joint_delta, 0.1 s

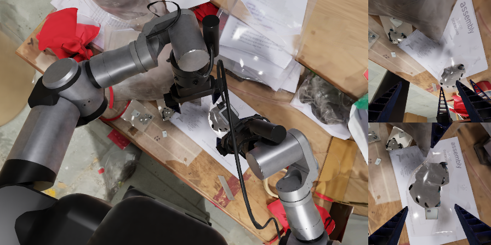R joints -34 -35 27 -116 -50 92 -102, 360 -84 98, 20 39 -90, 90 -44 0, 86. L joints -70 30 -41 -73 78 101 -2, 376 34 143, -20 -20 -96, 65 -76 2, 100. Camera 198 -7 984, 14 6 -99, 41 -91 0

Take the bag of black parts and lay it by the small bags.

R501505501502504502498486 L491461509559505480447501
